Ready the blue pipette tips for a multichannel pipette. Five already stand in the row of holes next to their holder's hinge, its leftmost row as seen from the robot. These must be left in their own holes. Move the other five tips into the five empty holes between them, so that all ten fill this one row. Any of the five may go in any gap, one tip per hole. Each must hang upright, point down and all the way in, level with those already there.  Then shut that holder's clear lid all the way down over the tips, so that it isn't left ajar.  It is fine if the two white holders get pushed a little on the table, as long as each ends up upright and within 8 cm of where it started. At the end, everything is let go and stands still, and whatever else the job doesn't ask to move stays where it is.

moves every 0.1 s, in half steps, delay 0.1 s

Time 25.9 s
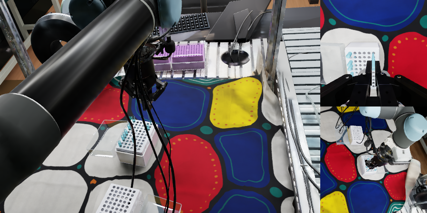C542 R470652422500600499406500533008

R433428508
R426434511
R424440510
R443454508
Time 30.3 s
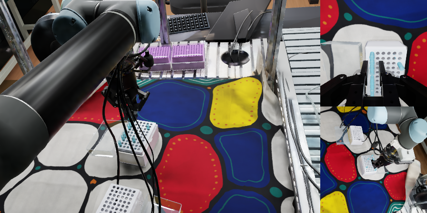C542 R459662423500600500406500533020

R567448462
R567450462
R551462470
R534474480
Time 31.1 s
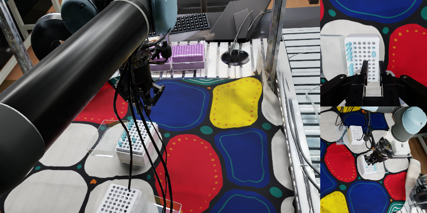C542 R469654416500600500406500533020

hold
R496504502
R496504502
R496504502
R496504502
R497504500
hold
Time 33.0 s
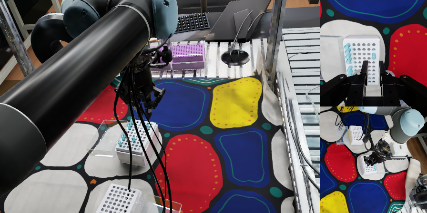C542 R469658417500600500406500533020

R500540500
R500542500
R500542500
R500540500
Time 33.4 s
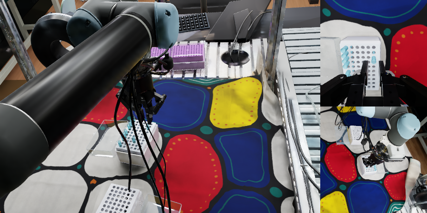C542 R469663417500600500406500533020

R500532500
R502524501
R502516501
R502508501
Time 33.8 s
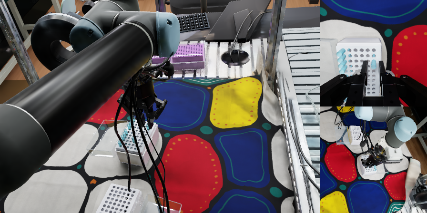C542 R469666417500600500406500533020

R502504501500500500480
R500502500500500500480
R500500500500500500480
hold
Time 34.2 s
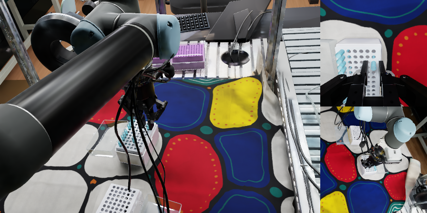C542 R469667417500600500406500533009

R500500500500500500491
R500500500500500500492
R500500500500500500492
R500500500500500500492
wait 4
R500486500
R500472500
R500444500
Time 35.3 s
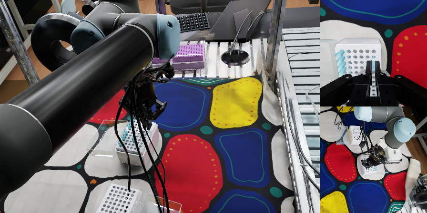C542 R469667417500600500406500533008

R502418501
R502400501
R502390501
R486400500
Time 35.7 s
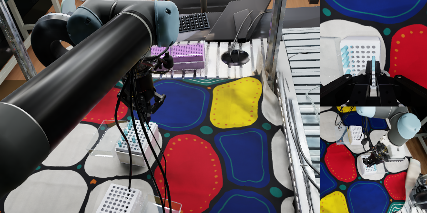C542 R469658417500600500406500533008

R468410499
R445420498
R426428496
R421434497
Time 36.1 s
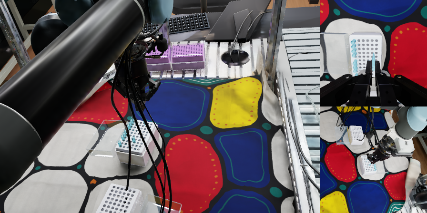C542 R465648417500600500406500533008

R419438496
R438454497
R457468499
R476480500
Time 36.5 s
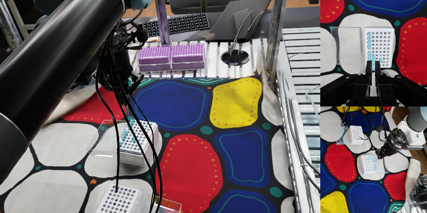C542 R457642416500600500406500533008

R487486501
R493490500
R497492500
R500496500
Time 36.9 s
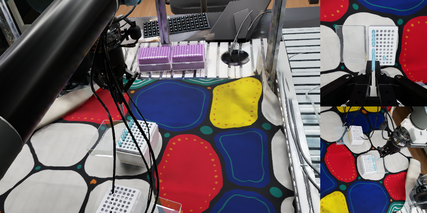C542 R455640416500600500406500533008

hold
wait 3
R503514500
R500526500
R500538500
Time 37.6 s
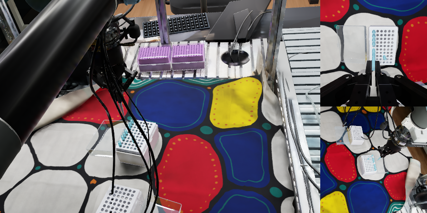C542 R455641416500600500406500533008

R498544499
R498536499
R498538499
R498540499
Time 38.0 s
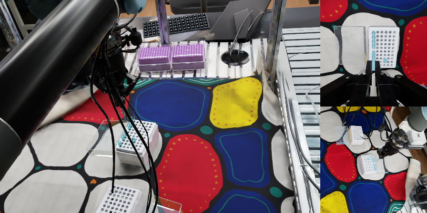C542 R455645416500600500406500533008

R498544499
R498544499
R498546499
R498548499
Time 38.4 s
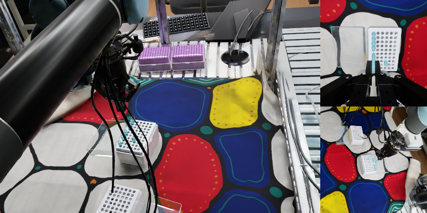C542 R455650416500600500406500533008

R498548499
R498552499
R498554499
R498554499
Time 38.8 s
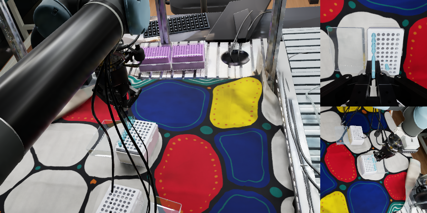C542 R455655416500600501406500533008

R498544499
R498544499
R498544499
R498540499
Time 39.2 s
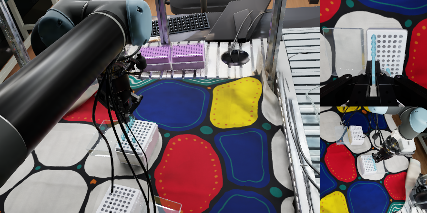C542 R455660416500600501406500533008

R500538497
R500530497499500502514
R500522497499500502512
R500508500499500502512
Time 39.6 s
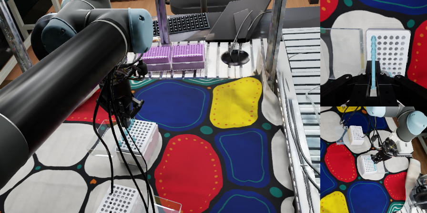C542 R455664416500600500406500533008

R500496500499500502512
R504484488497500500507
R509472477
R517462463
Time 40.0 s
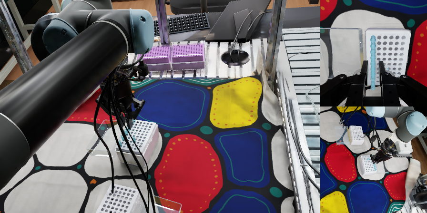C542 R455663415500600500406500533020

R524454449
R528456444
R528460441
R520472455
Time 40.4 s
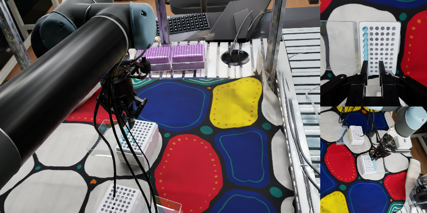C542 R458658410500600500406500533020

R512482469
R507490480
R503496490
R502500494
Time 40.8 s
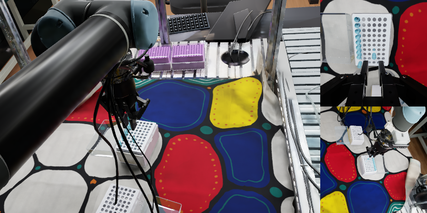C542 R460655406500600499406500533020

hold
hold
R498502503
R498502503
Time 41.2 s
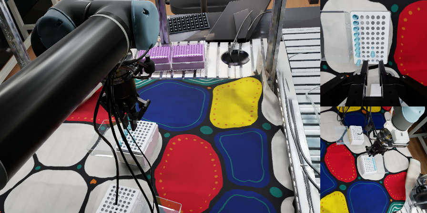C542 R460655406500600499406500533020

R498502503
R498502503
R498502503
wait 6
R501510498
R503522500500502500500
R502534501
R501534498
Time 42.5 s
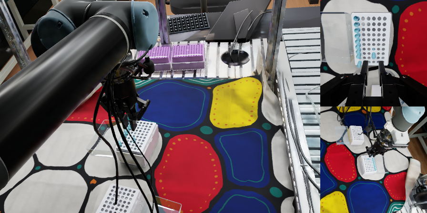C542 R460656406500600500406500533020

R501540498
R501542498
R501546498
R501546498
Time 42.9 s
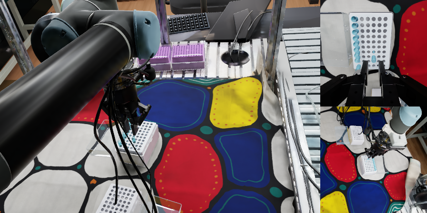C542 R460661406500600500406500533020

R500544497
R500536497
R500528497
R500518497
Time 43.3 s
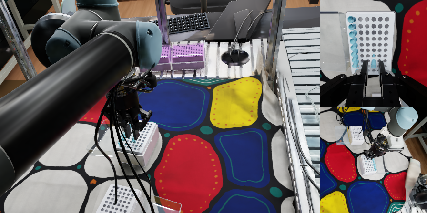C542 R460665406500600500406500534020

R500512497
R500508497500500500480
R500506497500500500480
R501504498500500500480
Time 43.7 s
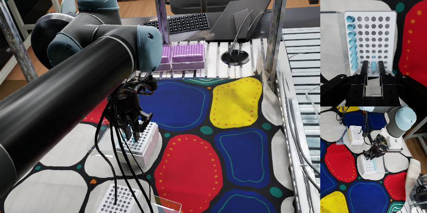C542 R460667406500600500406500534020

hold
R501500498500500500491
R501500498500500500492
R501498498500500500492
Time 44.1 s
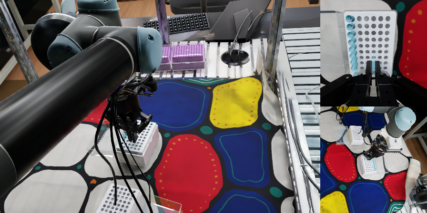C542 R460667406500600500406500534008

R501498498500500500492
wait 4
R500484500
R500470500
R501442498
R502416501
R502400501
R502392501
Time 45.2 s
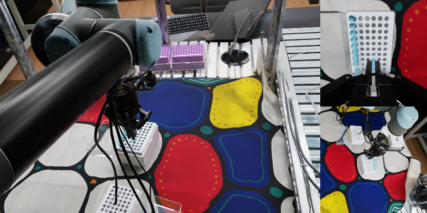C542 R460661406500600499406500534008

R484400501
R470410501
R452424502
R440434501
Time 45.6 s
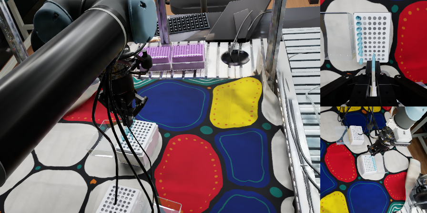C542 R458650406500600499406500534008

R450452501
R464466502
R477478501
R489486502
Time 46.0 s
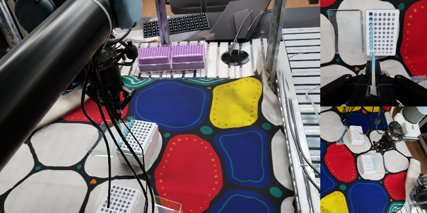C542 R452645406500600499406500534008

R494490501
R497492500
R497492500
R500494500
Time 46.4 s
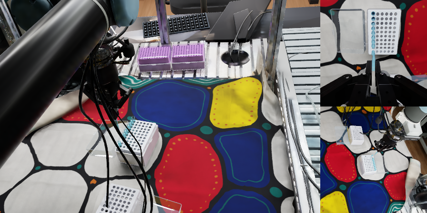C542 R452644406500600499406500534008

hold
hold
hold
hold
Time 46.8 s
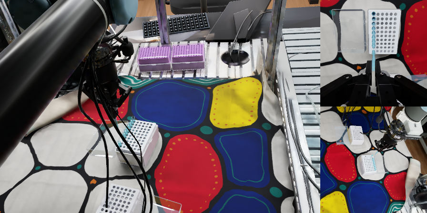C542 R451644406500600500406500534008

hold
R501512498
R501522498
R501534498
R500542497
R500546497
R498546499
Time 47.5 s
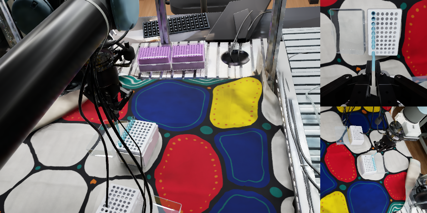C542 R452647406500600500406500534008

R500546500
R500548500
R500548500
R500552500
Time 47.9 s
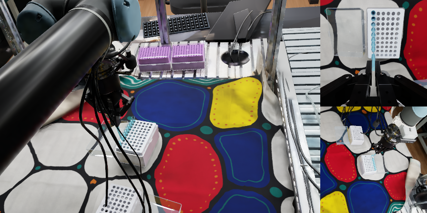C542 R452652406500600500406500534008

R500554500
R498554499
R498544499
R498544499
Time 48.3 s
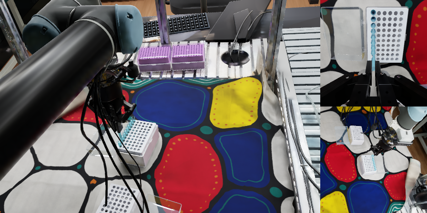C542 R452658406500600500406500533008

R498544499
R498540499
R498536499
R498528499500500500514
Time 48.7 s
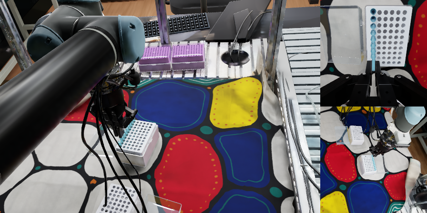C542 R452662406500600500406500534008

R500522500500500500512
R500508500500500500512
R500498500500500500512
R500488497492494497507
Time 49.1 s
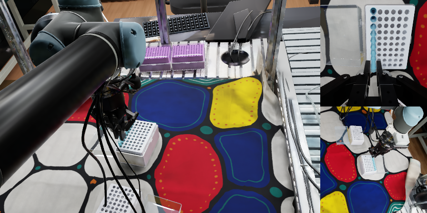C542 R452664406500600500406500534021

R498484496486486495500
R494476498475474490500
R487474498469464485500
R481476499461458482500
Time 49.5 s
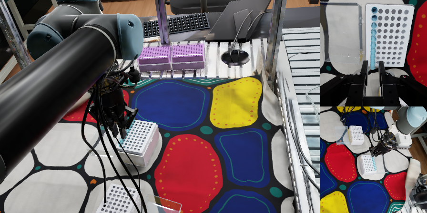C542 R451661406503600494404505527020

R476476500460454481500
R471482499456452479500
R466484500456452479500
R463490500456450479500
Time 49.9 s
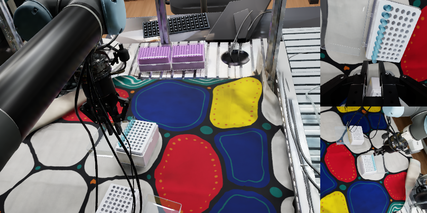C542 R449658406514597479401516507020

R463494500455450480500
R462498502455450480500
R462500502454450479500
R462504502454450479500
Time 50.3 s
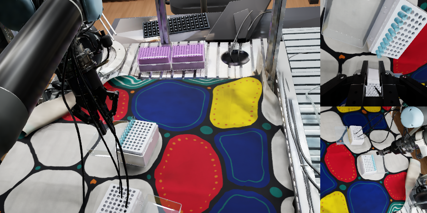C542 R444657406528590466404523483020

R462506502455450477500
R462510502455450477500
R463512503456450479500
R463516503456450479500
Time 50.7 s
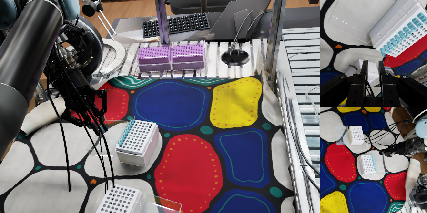C542 R440658406544579457413526459020

R466518503456452479500
R468520504456452479500
R470520503458454480500
R476518503464462484500
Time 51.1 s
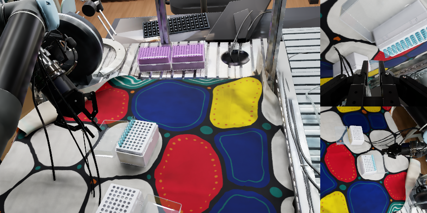C542 R436660406559567454425524438020

R479520502469466485500
R480520503470468486500
R483520503472470487500
R486518502478476489500
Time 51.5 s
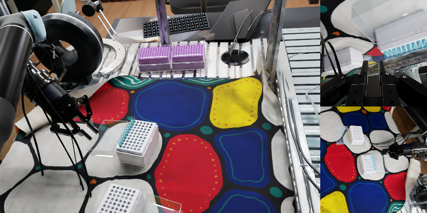C542 R434661407569557456436519425020

R489518502478478489500
R492518501480478490500
R492518501480478490500
R492518501481480492500
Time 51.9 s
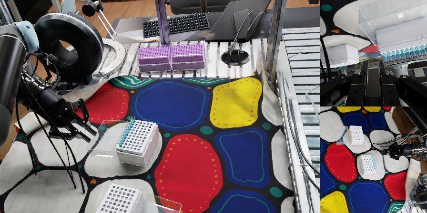C542 R433663407576550458445515418020

R493518500481482492500
R494516501483482493500
R496516499485484494500
R496514499486486492500
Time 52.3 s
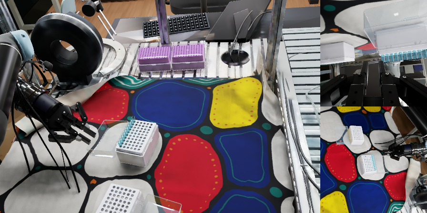C542 R432664407580545461451511413020

R496514499487486493500
R496514499489488495500
R497514500489488495500
R498514499489490495500
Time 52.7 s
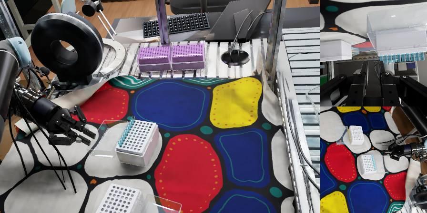C542 R432665407583541463456508410020

R498514499489490495500
R498512499491490496500
R498512499491490496500
R498512499491490496500
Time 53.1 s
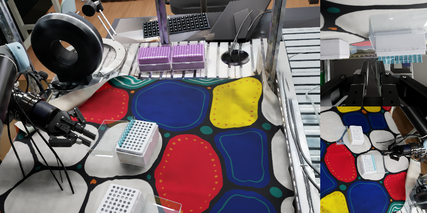C542 R432666407586538465460505408020

R497512500491490496500
R498512499491490496500
R498512499489490495500
R498510499492492497500
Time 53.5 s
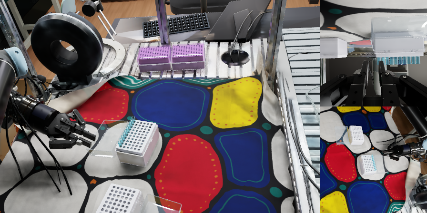C542 R432667408588535467464502407020

R498510499494494498500
R498508499
R498506499
R498504499
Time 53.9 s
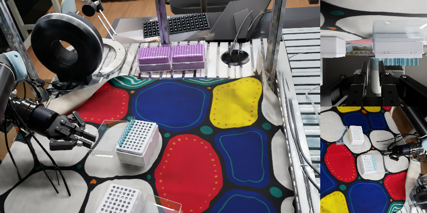C542 R432668407589534468466500406020

hold
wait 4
R503512500
R503524500
R506528499
